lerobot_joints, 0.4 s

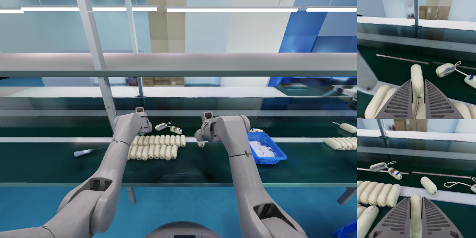R joints -52 9 -10 -109 -4 -79 -4, 546 -96 102, 75 9 -66, 12 -99 0, 28. L joints 42 1 5 -86 -24 58 33, 635 248 94, 77 19 -60, 24 -97 0, 29. Base. Camera -121 25 603, 86 0 -50, 0 -100 0
{"right_j1.pos": -51.8, "right_j2.pos": 9.0, "right_j3.pos": -9.8, "right_j4.pos": -108.8, "right_j5.pos": -3.5, "right_j6.pos": -79.1, "right_j7.pos": -3.8, "right_grip.pos": 23, "left_j1.pos": 41.8, "left_j2.pos": 1.0, "left_j3.pos": 4.7, "left_j4.pos": -85.6, "left_j5.pos": -24.3, "left_j6.pos": 57.6, "left_j7.pos": 33.0, "left_grip.pos": 24, "forward.pos": 0.0, "left.pos": 0.0, "turn_left.pos": 0.0}

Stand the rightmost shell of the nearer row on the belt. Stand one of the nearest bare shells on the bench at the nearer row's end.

{"right_j1.pos": -53.6, "right_j2.pos": 9.7, "right_j3.pos": -13.0, "right_j4.pos": -110.2, "right_j5.pos": 17.7, "right_j6.pos": -79.1, "right_j7.pos": -27.2, "right_grip.pos": 19, "left_j1.pos": 35.9, "left_j2.pos": 6.2, "left_j3.pos": 3.9, "left_j4.pos": -75.4, "left_j5.pos": -24.3, "left_j6.pos": 54.2, "left_j7.pos": 26.6, "left_grip.pos": 20, "forward.pos": -0.1, "left.pos": 0.0, "turn_left.pos": 0.0}
